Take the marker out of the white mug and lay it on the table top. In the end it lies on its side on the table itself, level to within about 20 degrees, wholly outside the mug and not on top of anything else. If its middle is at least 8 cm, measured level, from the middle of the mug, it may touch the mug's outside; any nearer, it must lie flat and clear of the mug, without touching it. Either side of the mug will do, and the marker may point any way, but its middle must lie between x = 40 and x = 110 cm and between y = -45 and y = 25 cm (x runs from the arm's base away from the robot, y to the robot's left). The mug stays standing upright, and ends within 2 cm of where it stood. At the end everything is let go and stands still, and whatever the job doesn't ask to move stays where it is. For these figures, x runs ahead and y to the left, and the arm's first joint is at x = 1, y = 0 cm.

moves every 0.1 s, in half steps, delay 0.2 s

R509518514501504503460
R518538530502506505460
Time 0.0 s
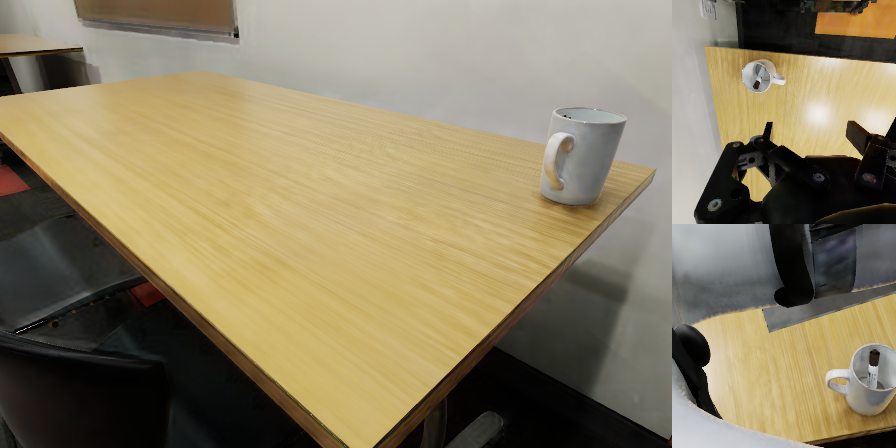C528 R563480374497599516436511424088e642405271

R533576558505512512460
R547606580508518515460
R557630595510522516465
R562644599510522516476
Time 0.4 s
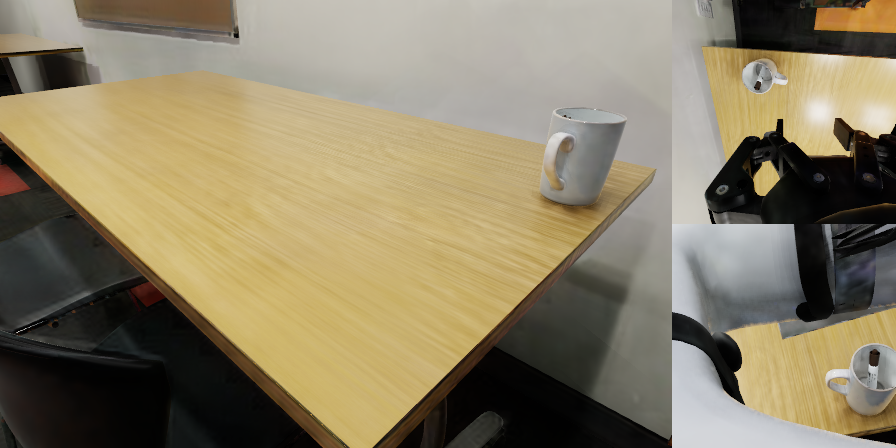C528 R566488379494598517431508428054e642404273

R560648598510522516486
R556652596510522516500
R551652589509520518500
R547652585509520518500
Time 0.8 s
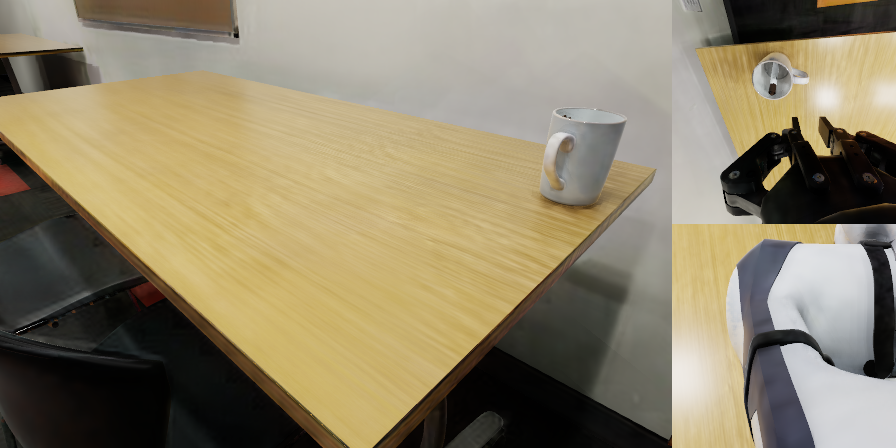C528 R574506391488597522423505436030e638403280

R536630566509516514500
R522608549508510506500
R506564532505504503500
R498532521
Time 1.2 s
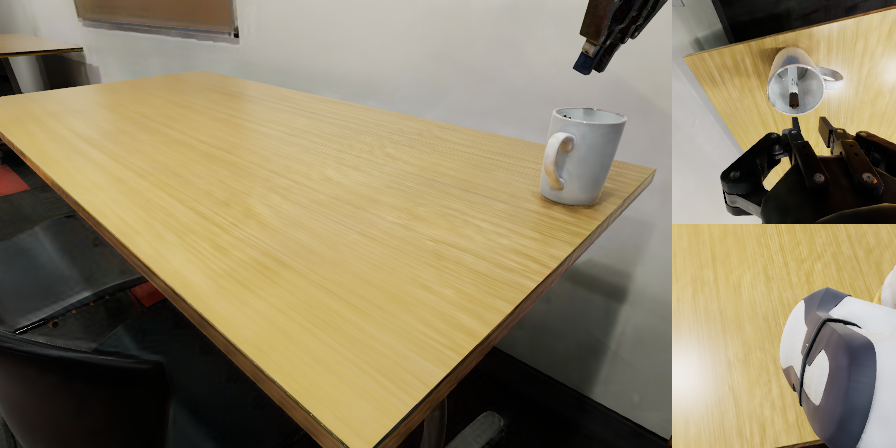C528 R582530401482595527416499446030e628403295

R495506518
R495494518
R496490516
R497492514
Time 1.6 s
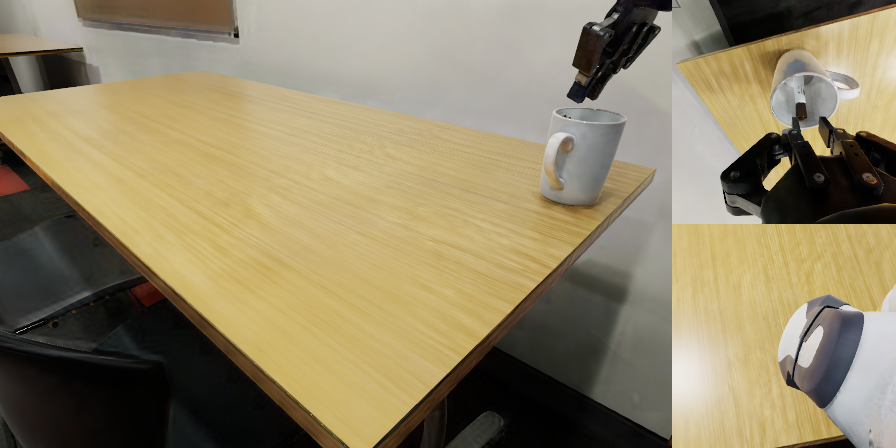C528 R582535402482595527415499447030e624404300

R496494512
R498498508
R498500504
hold
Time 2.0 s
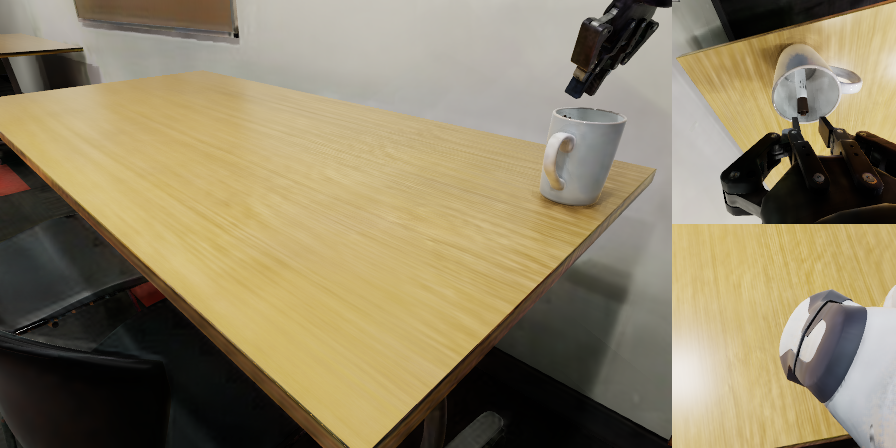C528 R582533404481594528416499446030e624404300

hold
hold
hold
hold
hold
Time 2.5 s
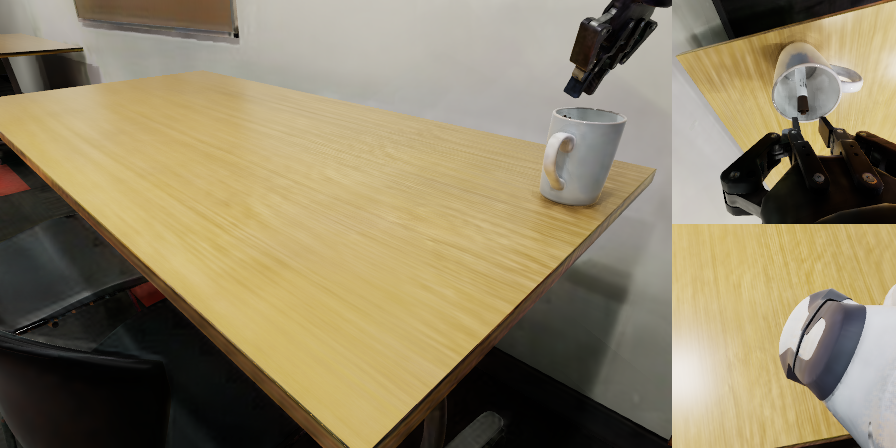C528 R582534404481594528416500446030e623404300

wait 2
R500506500
R500512500
R500514500
R501518498
R503520499
R503516499
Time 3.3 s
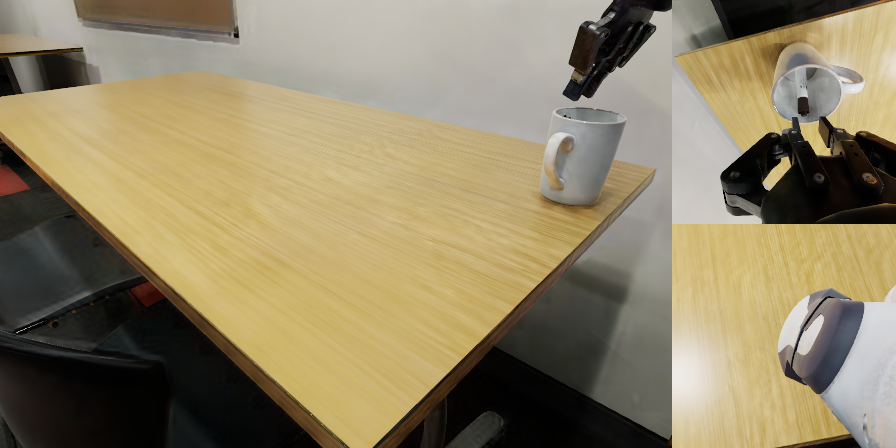C528 R582535404481594528416499446030e622404301

R503518499
R501518498
R501516498
R501518498
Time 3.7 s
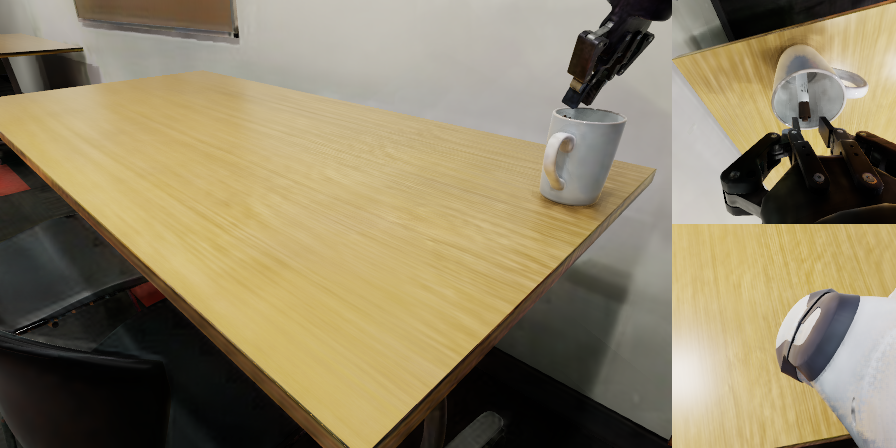C528 R582538404481594528416499446030e620405303

R500518500
R500516500
R499516502
R497518501
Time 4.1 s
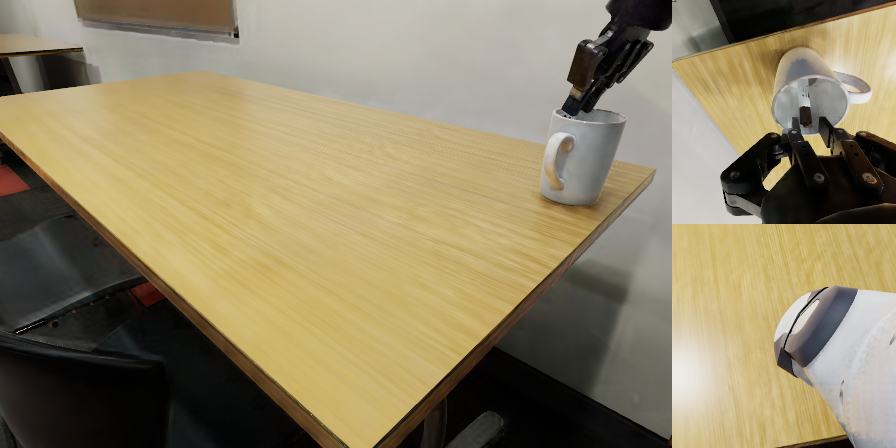C528 R582540404481594528416499446030e618405305

R496516500
R496516500
R496518500
R496516503
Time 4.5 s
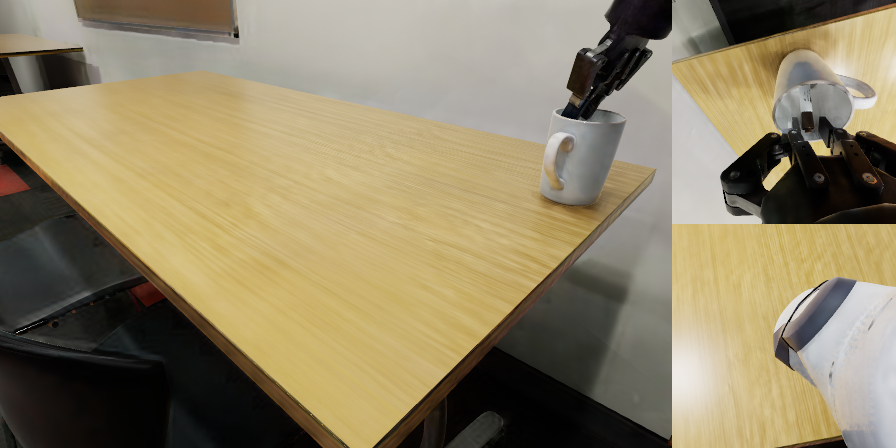C528 R583542404481594528416500446030e616406306

R496516503
R498518504
R499514502
R501514503
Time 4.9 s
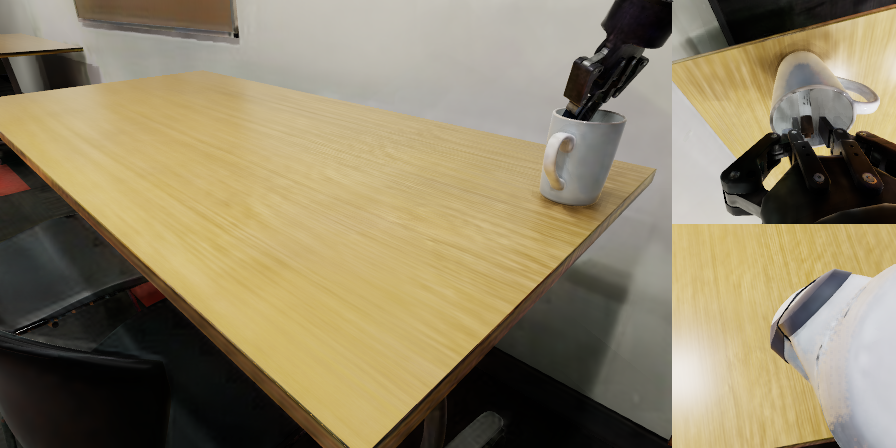C528 R582545403481594528416500446030e614407308

R503512504
R504512505
R504510505
R503506504
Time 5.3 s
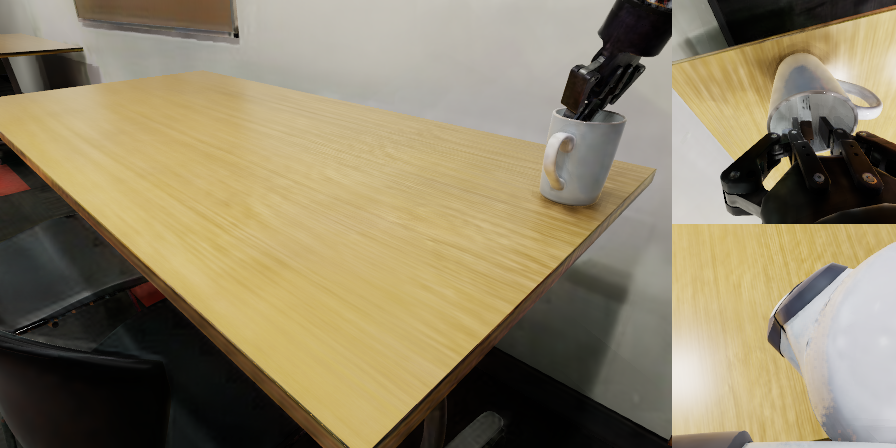C528 R582547403482594528416500446030e612407309

R502502505
R500500504
R501498503
hold
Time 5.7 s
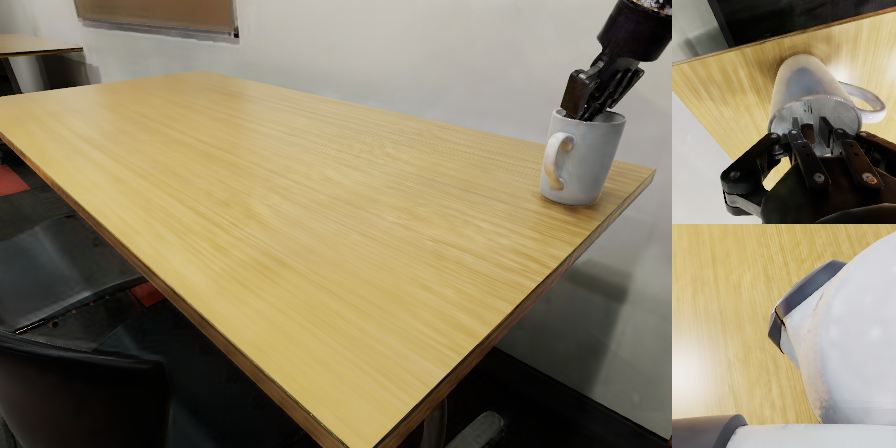C528 R582548403482594528416500446030e611408310

hold
hold
hold
R500498500500498500470
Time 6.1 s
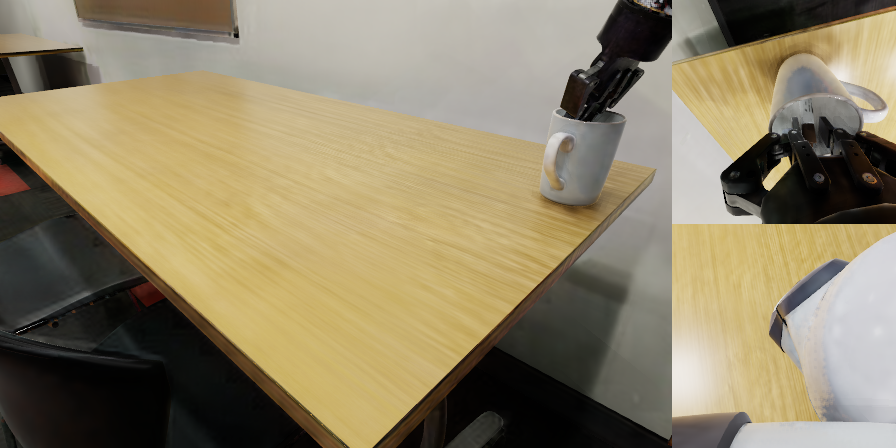C528 R582548404482594528416500446030e611408310

R500498500500498500470
R500498500500498500474
R498500499500500500484
R498500499500500500485
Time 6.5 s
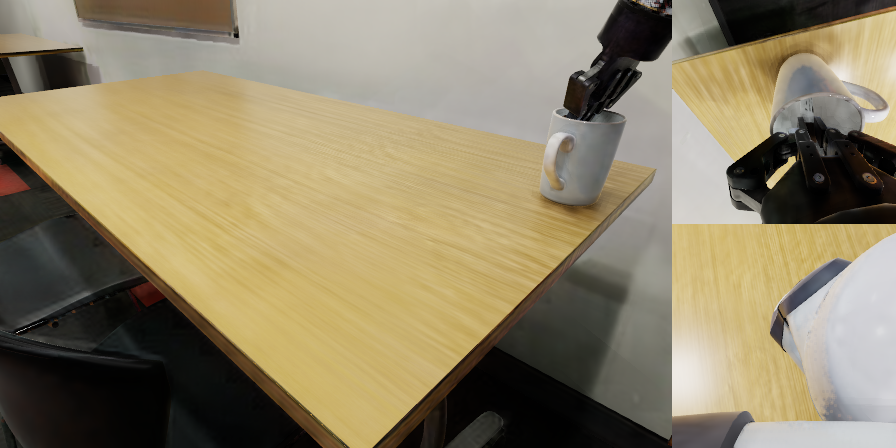C528 R582548404482594528416500445016e611408310

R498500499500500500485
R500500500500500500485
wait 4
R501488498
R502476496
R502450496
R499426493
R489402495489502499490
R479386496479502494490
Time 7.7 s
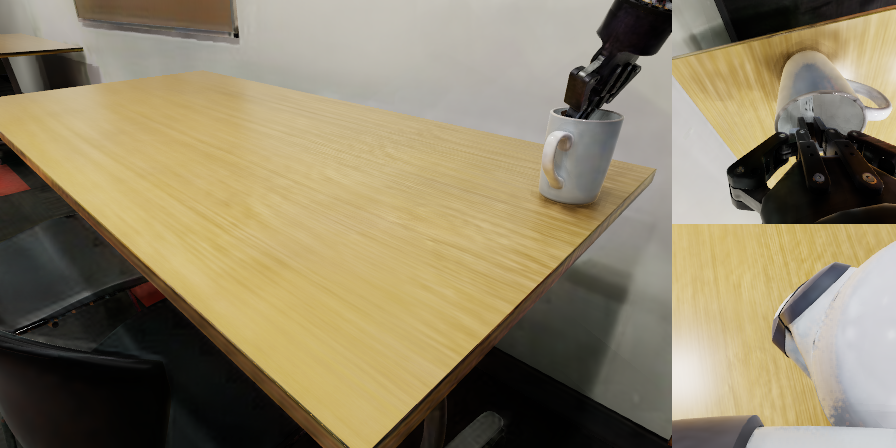C528 R583544407484594530417503445016e614407308

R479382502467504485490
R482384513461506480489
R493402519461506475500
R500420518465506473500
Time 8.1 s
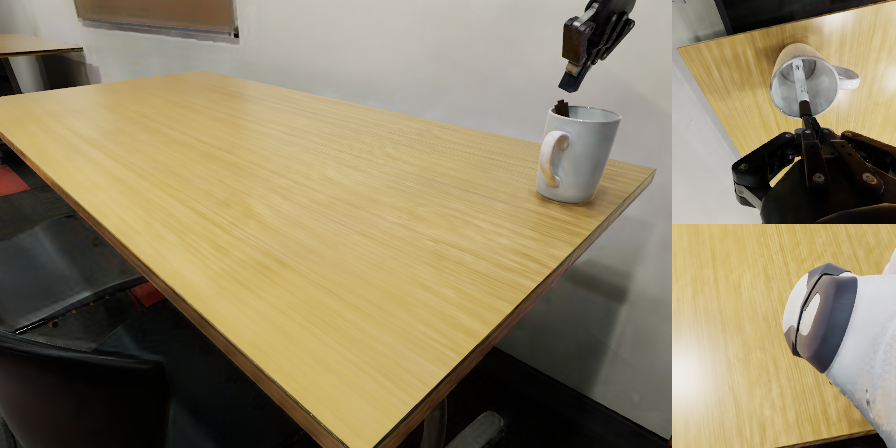C528 R578528407486597518418499443000e621405303

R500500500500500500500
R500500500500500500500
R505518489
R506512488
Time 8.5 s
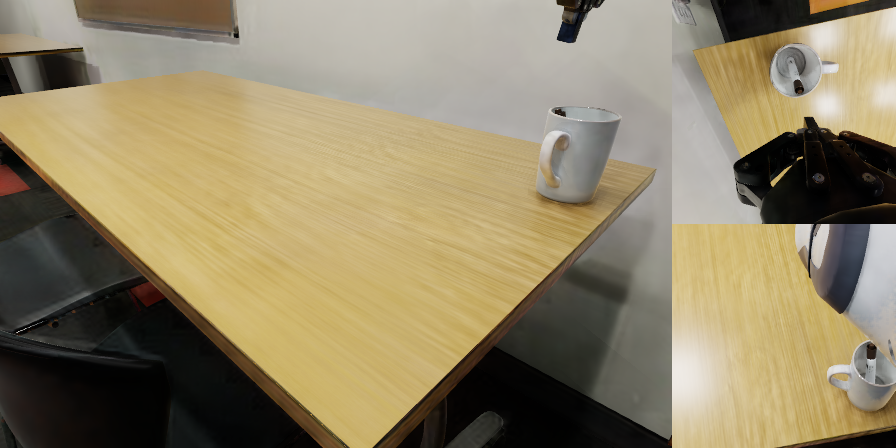C528 R576518410490599510418498443000e621404302

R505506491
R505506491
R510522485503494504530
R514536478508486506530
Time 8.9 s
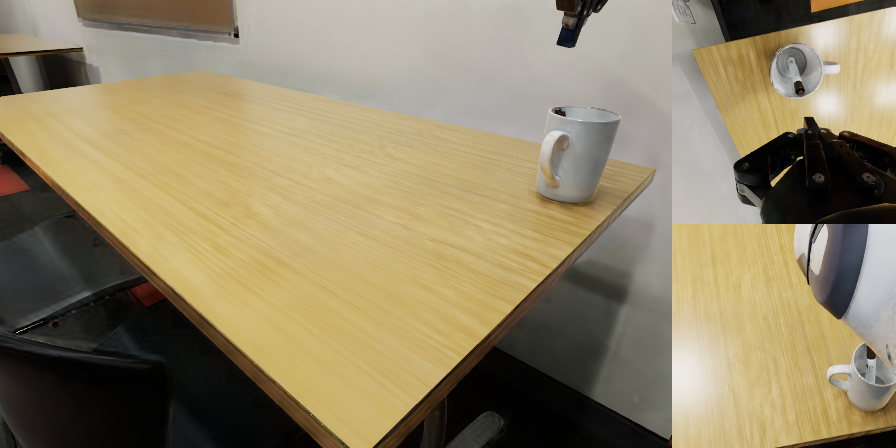C528 R577519410491599510418498443000e621404302

R521560468513476509526
R527578460519468512517
R525576459517470511507
R523566464515476510500
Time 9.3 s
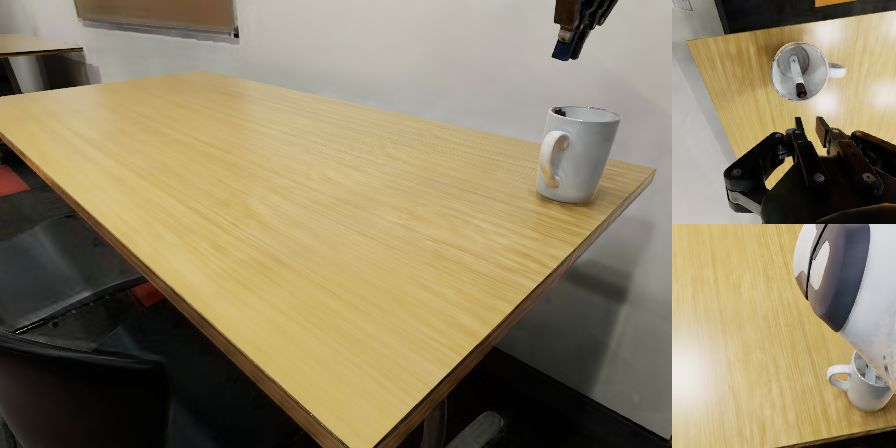C528 R578526408486598514424498435030e621404302

R513540475508484506500
R506520485505490503500
R500508491
R498504495
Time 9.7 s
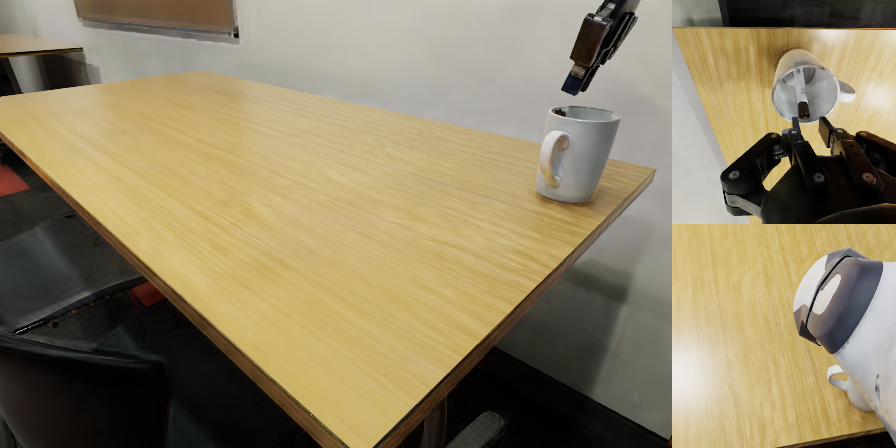C528 R581533405480596518431499428030e622404302

R497506492
R497506492
R497504492
R498502495
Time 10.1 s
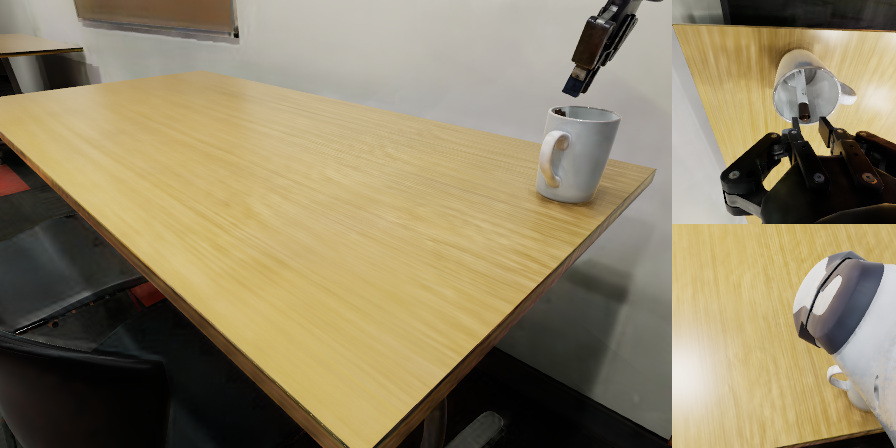C528 R581534405480596519432500427030e622404302

hold
hold
hold
hold
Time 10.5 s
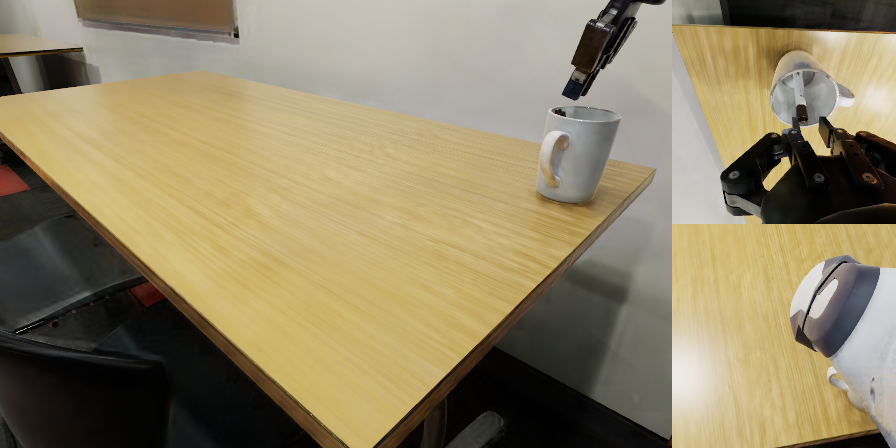C528 R580534404480596518432500427030e622404302

R500504500
R500510500
R500512500
R501518503
R499522506500502500500
R501522507
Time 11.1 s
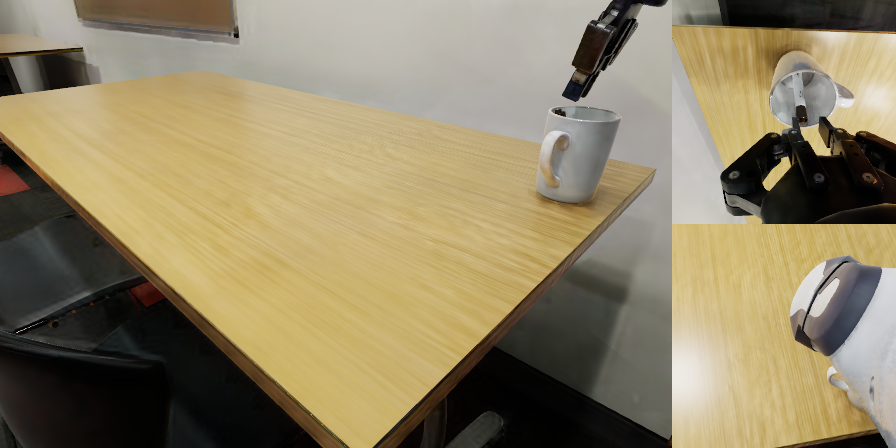C528 R580535404479596519432499427030e621404303

R500526509
R500526509
R497524510
R497524510
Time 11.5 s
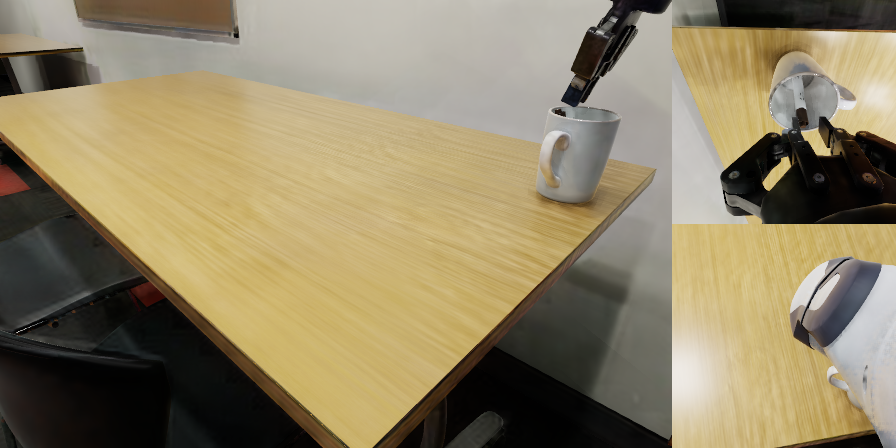C528 R581537404478596519431499428030e620405304

R496526512
R496522512
R495524511
R495524511
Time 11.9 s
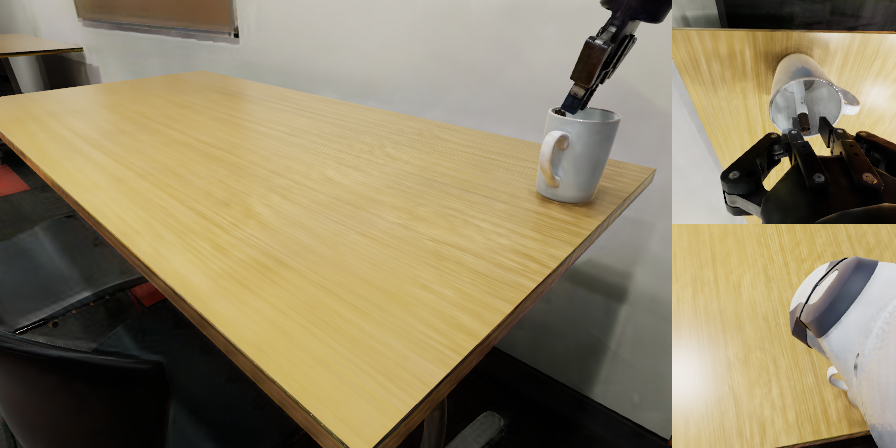C528 R581540404478596519431499428030e618405305

R494522512
R494524512
R494524512
R493522514
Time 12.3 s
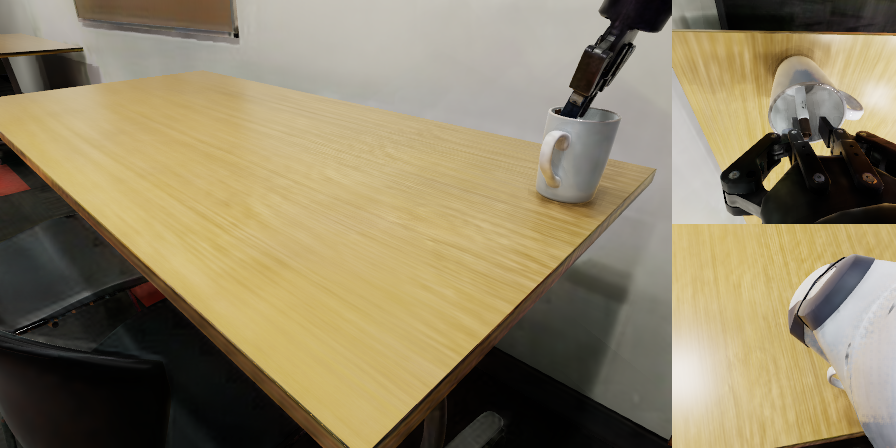C528 R581542403478596519431499428030e617406306

R493524514
R494524515
R494520515
R496520516
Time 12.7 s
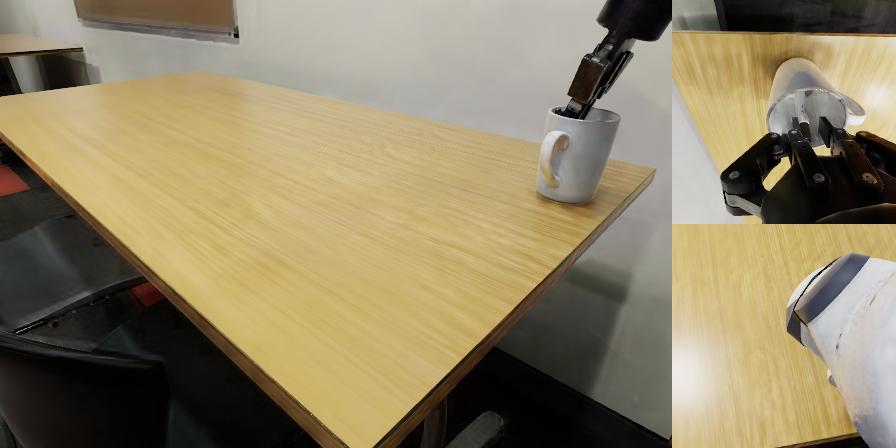C528 R581544403479596519431499428030e615407308

R495520518
R495518518
R495518518
R498514517
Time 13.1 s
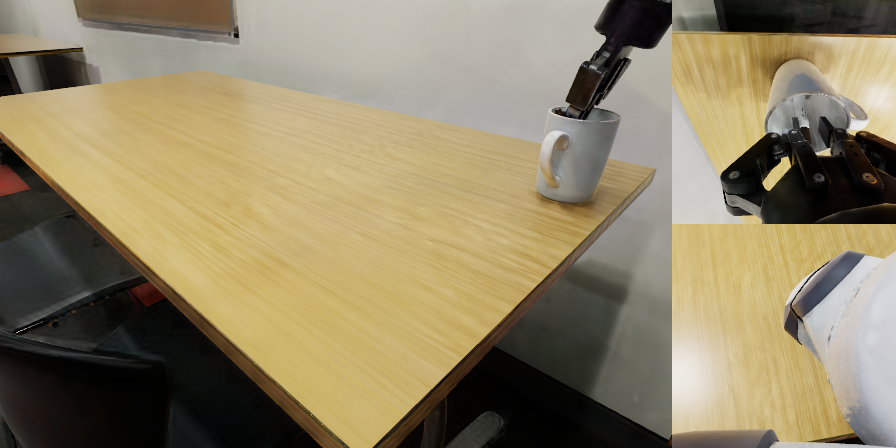C528 R581546403479596519431499428030e613407309

R498512517
R498508517
R496508516
R496506516
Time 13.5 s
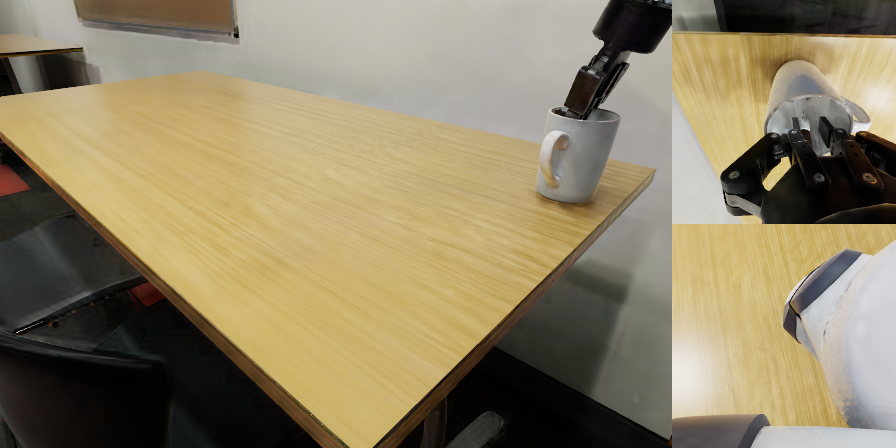C528 R581547403479596519431499428030e612408310

R496506516
R497506514
R499506511
R497504505
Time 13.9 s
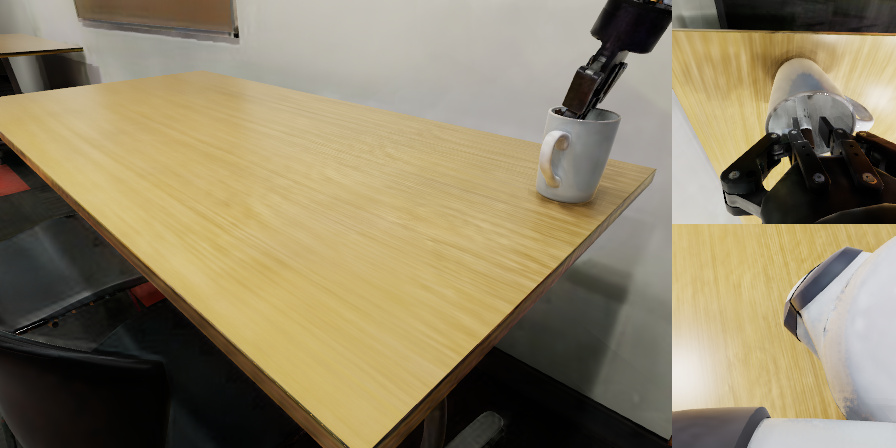C528 R580547404479596519431500428030e612408311

R497502501
hold
R500498496
R500498496
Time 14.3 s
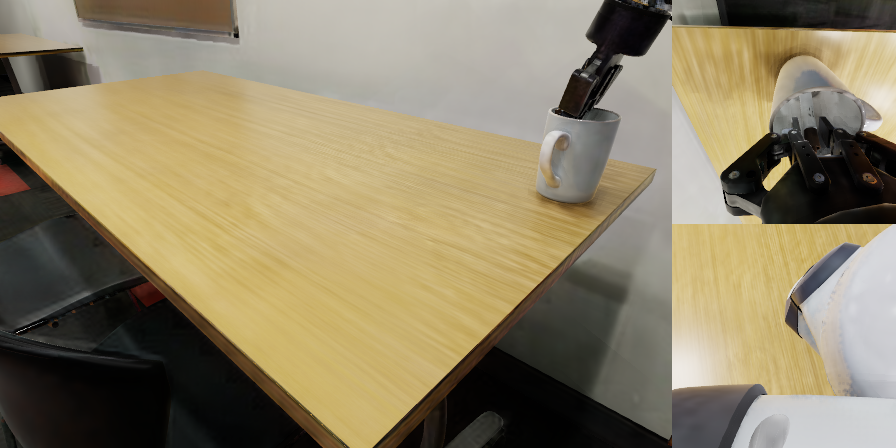C528 R580548405480596519431500428030e610409312

R500498496
R500496496
R500498496
R500498496
R500498496
R500496496
R500496496
R499496497
R501496498
R501496498
R501496498
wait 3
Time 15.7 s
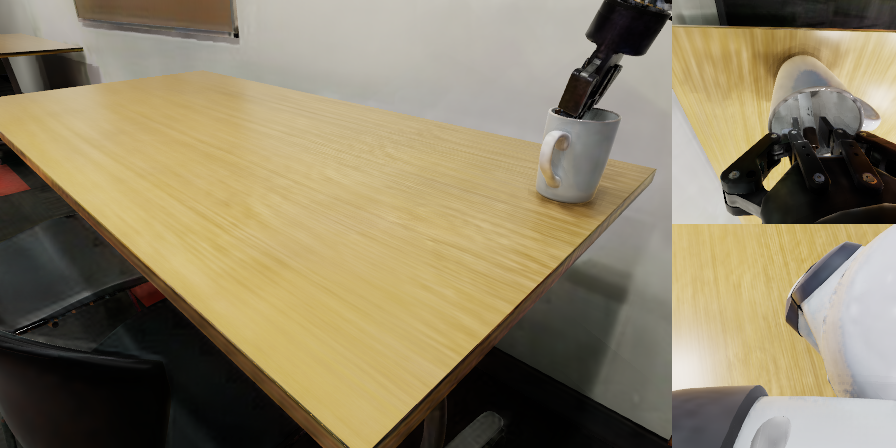C528 R580548405479596519431499428030e611409312

R502502496
R504502497
R504502497501502498470
R501500498501502498470
R500500500501500498474
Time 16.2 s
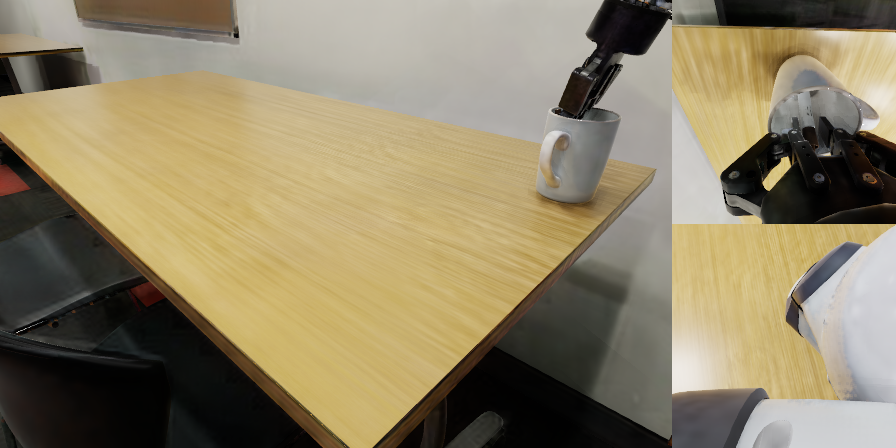C528 R580548405479596519431499428027e611408312

R500500500501500498484
R499500502501500498485
R499500502501500498485
hold
hold
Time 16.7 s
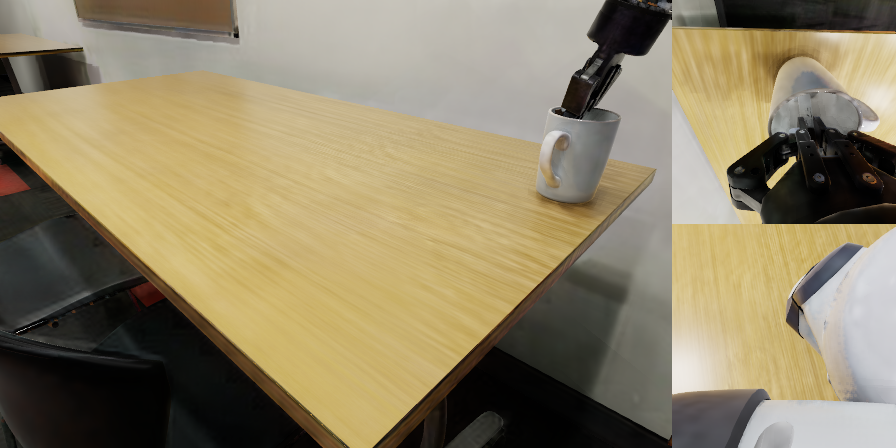C528 R580548405479596518431499427016e611408312

hold
hold
R500492500
R501486498
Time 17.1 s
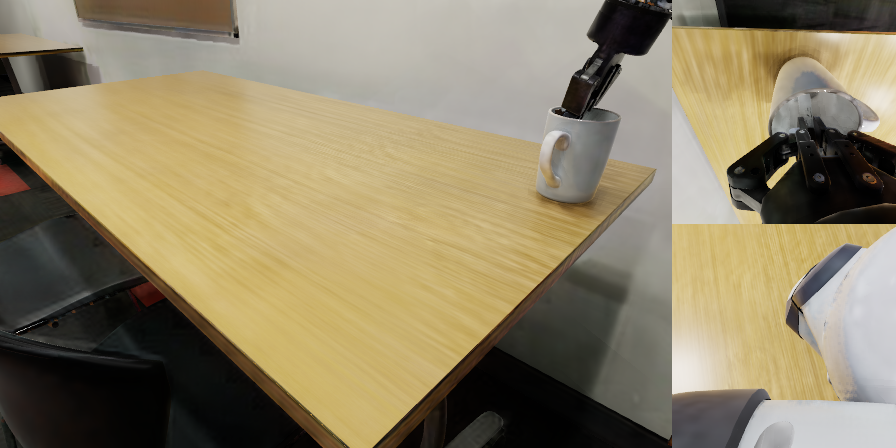C528 R580548405480596518431499427016e611408311

R503474499
R502462496
R500450496
R496440494
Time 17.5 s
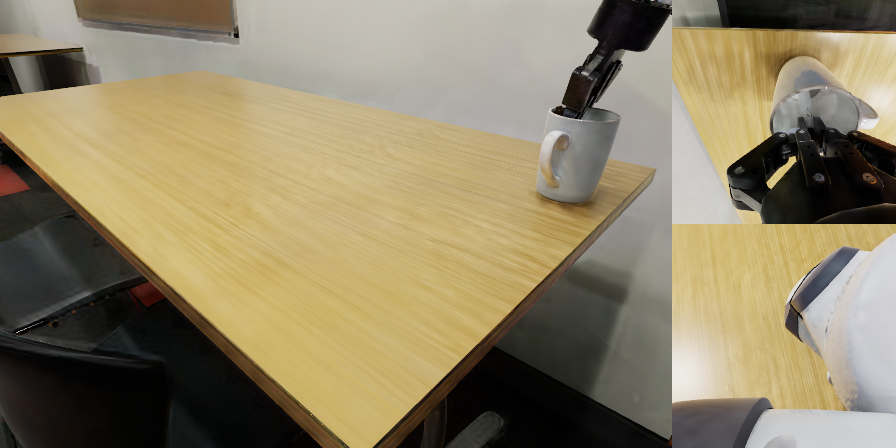C528 R581546405481596519431501428016e613408310

R490430497492500498490
R484424501488500494490
R476418512479502485490
R471414526472502479490
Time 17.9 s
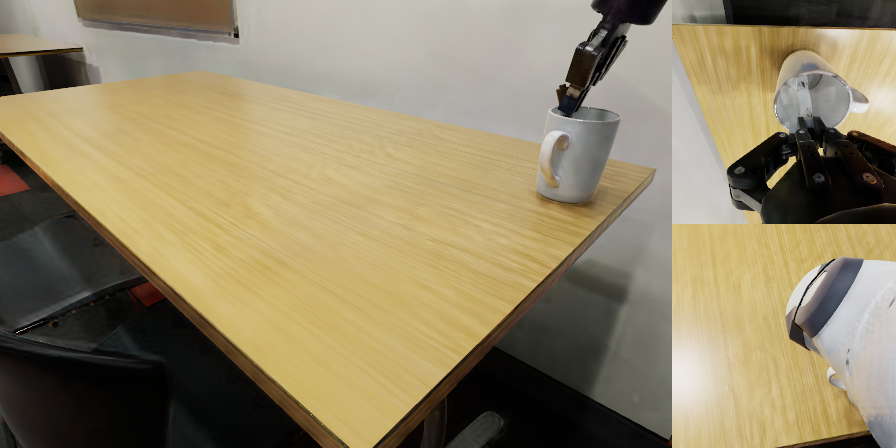C528 R580537406483597519431502428016e617406306

R472418533471502474490
R475426536470502471490
R480440535473500470490
R481452533474500471490
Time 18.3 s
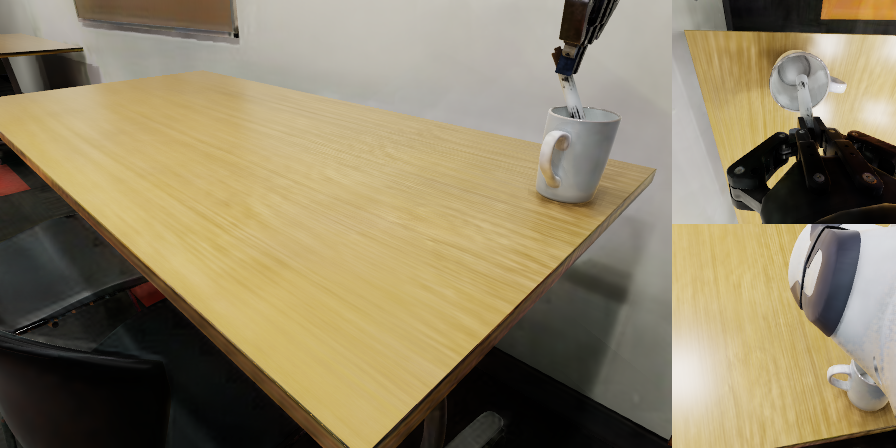C528 R576523407492599506431499428016e619405304

R484476530481500477490
R487494525488500485490
R490506520492500489490
R494510512493500492490
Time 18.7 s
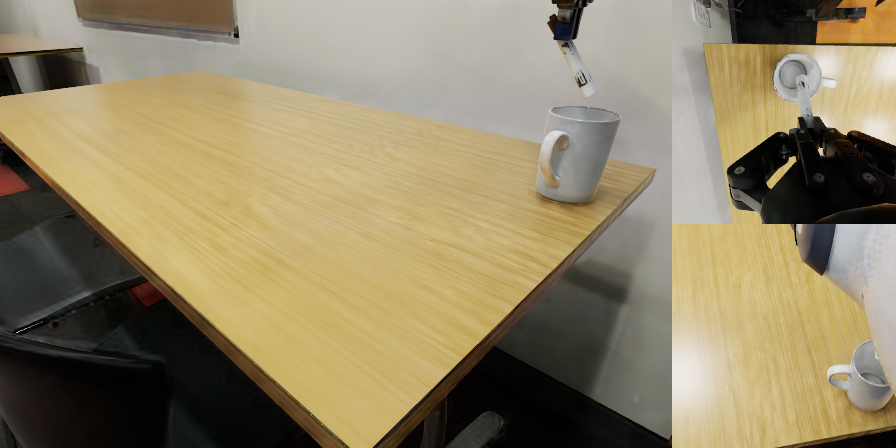C528 R575516409501600498430499428016e616406306

R493508510494500495490
R492506507496498495490
R492504507
R493504505
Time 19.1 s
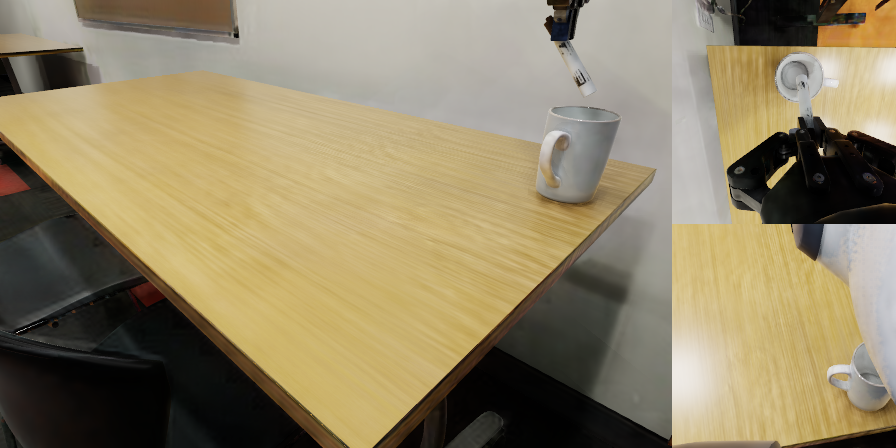C528 R575517410504600496430500428016e614407308

R498502504
R501502503
hold
hold
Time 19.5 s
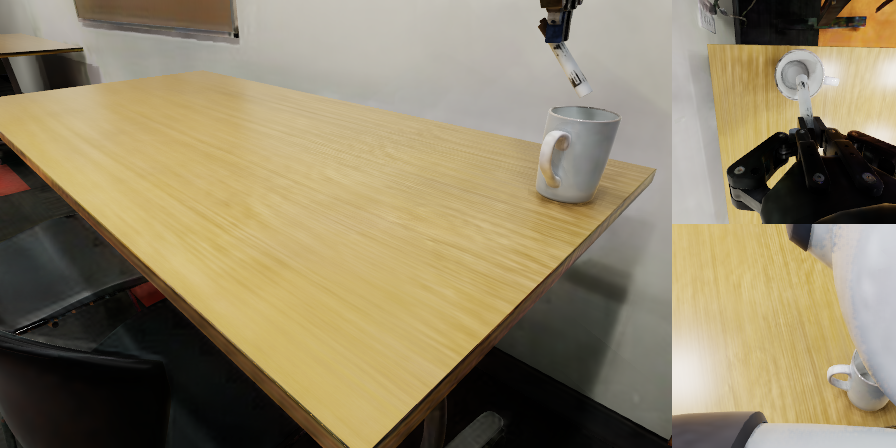C528 R574518411506600495431501428016e612408310

hold
R499498497
R497498496
R497498496
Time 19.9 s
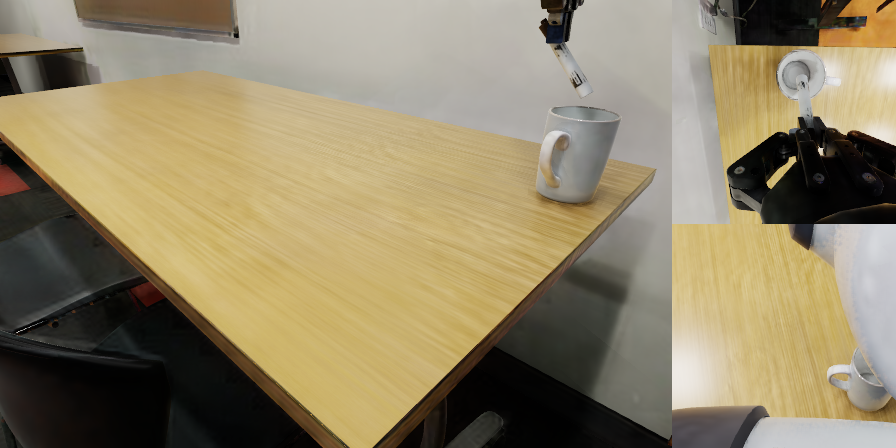C528 R574518411506600495431501428016e612408310

R497498496
R499498497
R499498497
R499498497
R499498497
R499498497
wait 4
R500502496
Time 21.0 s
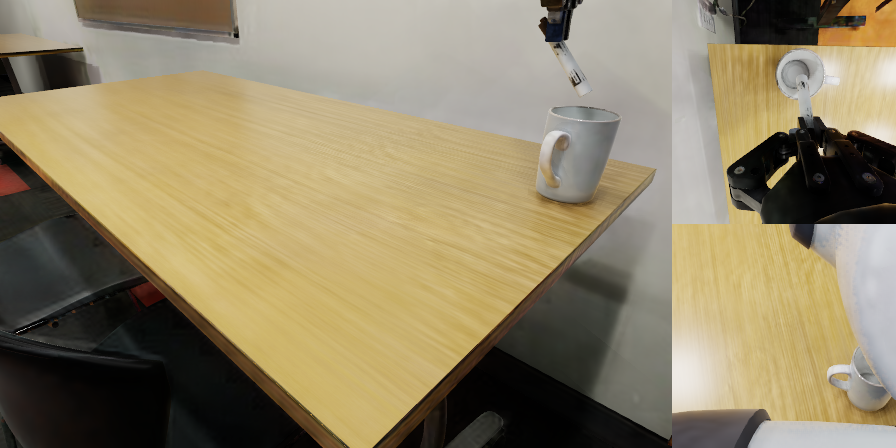C528 R574517411505600495431500428016e612408310

R489504486495496493490
R478504477490490484490
R462504465485484472490
R451504464483478462490
R441508465482474452490
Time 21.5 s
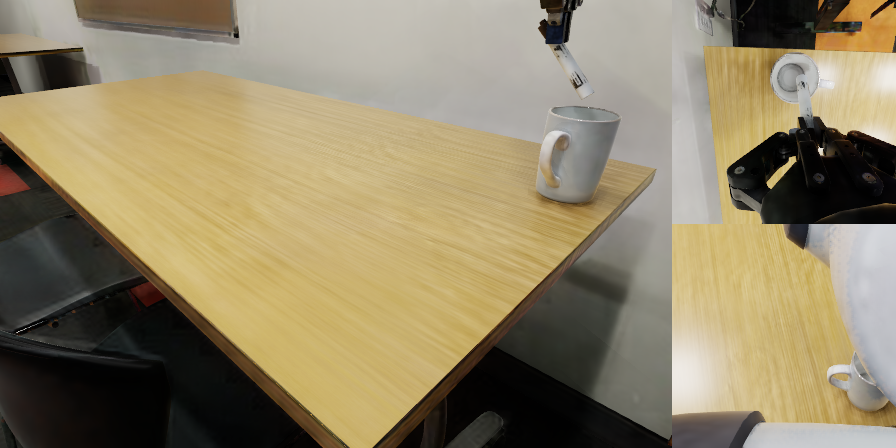C528 R572518407508599491433498425016e610408310

R438514468481472445490
R437522470481472441490
R436526472482472439490
R437540474482472439490
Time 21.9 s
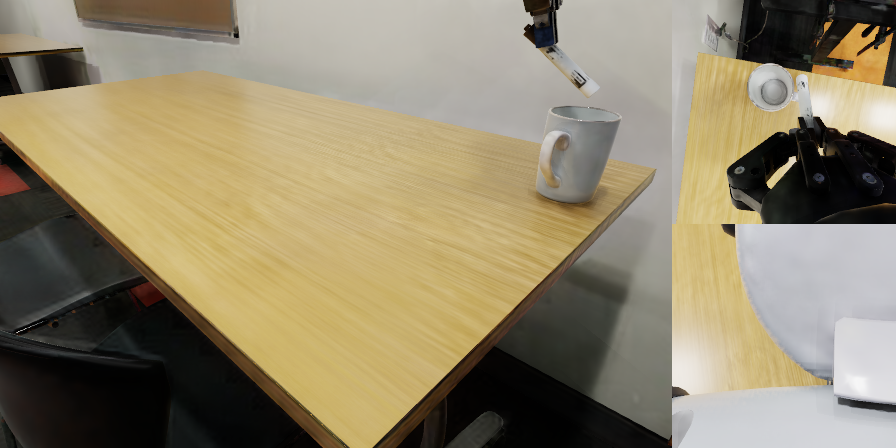C528 R563518396528594481446499416016e602412312

R436552476485470438490
R438580477484470440490
R439602478484468440490
R447626484487472446490
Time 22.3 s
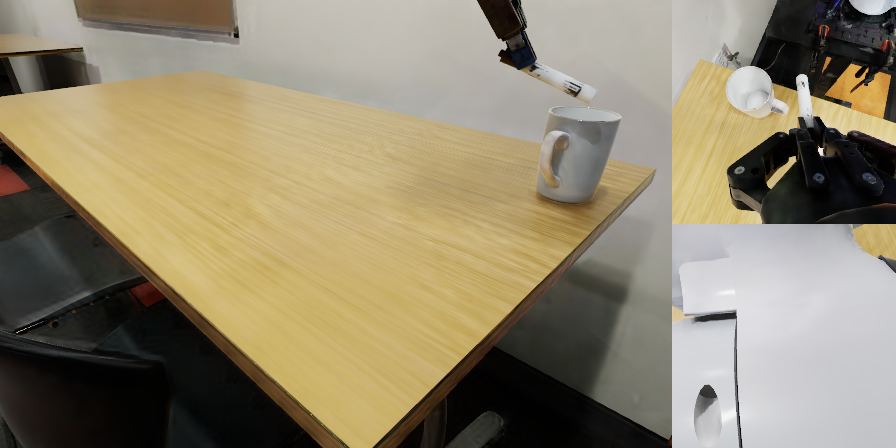C528 R554524386553581476460499408016e587421317

R454642492489474452490
R466648505495480461490
R477648515498484470490
R485630524502488479490
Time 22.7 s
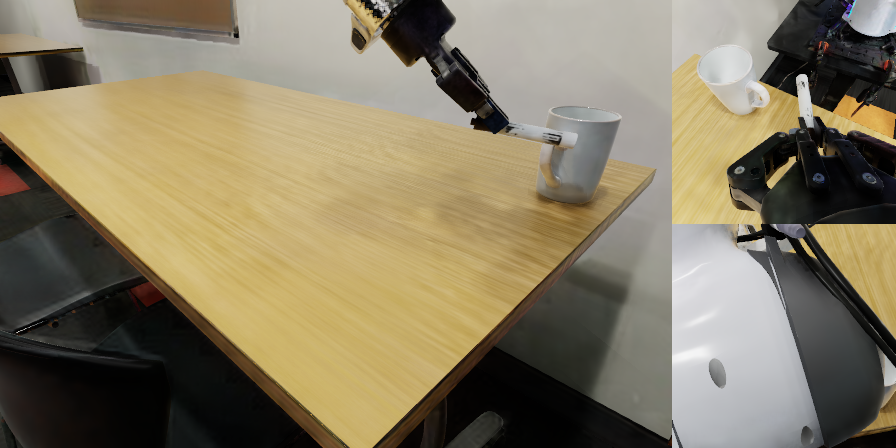C528 R547544379571566476471497404016e572437322

R490612529506490485490
R490584529507492490490
R489568530508494493490
R487544529509494496490
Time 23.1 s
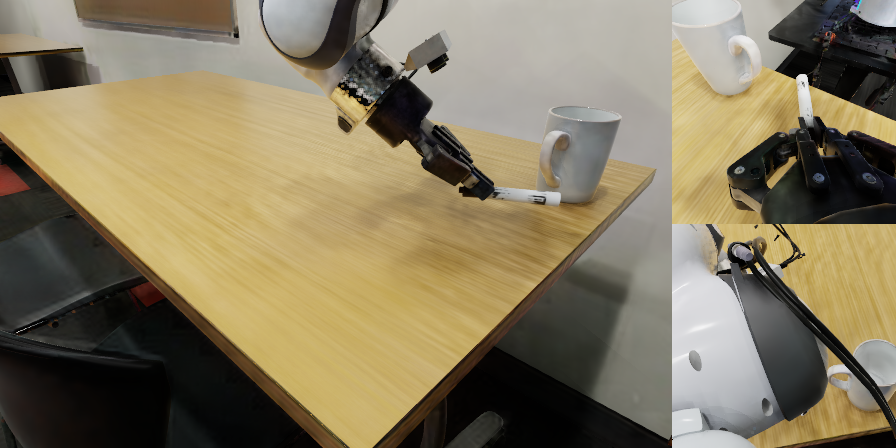C528 R547561378577560476474496404016e564451325

R488528528508496497490
R489518526510496498490
R490514524510496498490
R493512523508496497490
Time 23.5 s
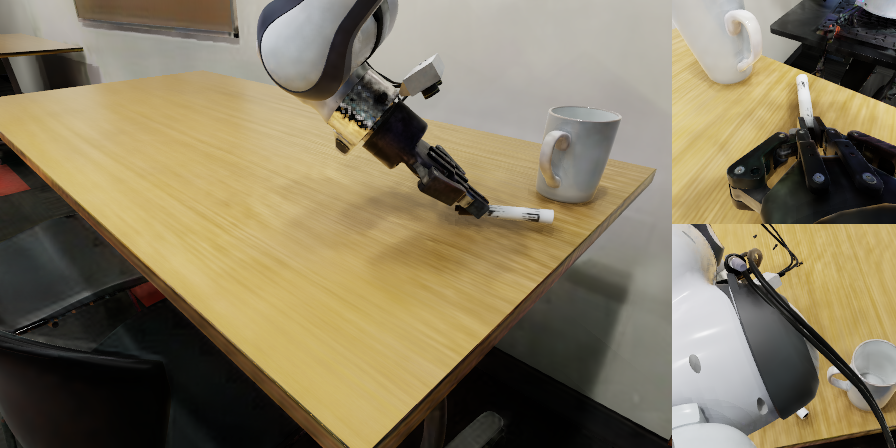C528 R546565379577559477474496403016e562455326

R494514521508496497490
R494514520508496497490
R497512514506498496490
R498508508
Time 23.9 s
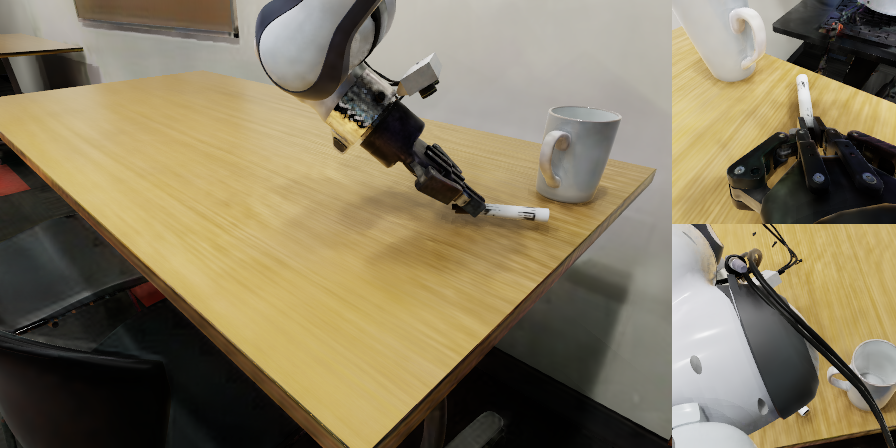C528 R546566381577560479476497403016e562456327

R498502504
hold
R501494498
R502494496
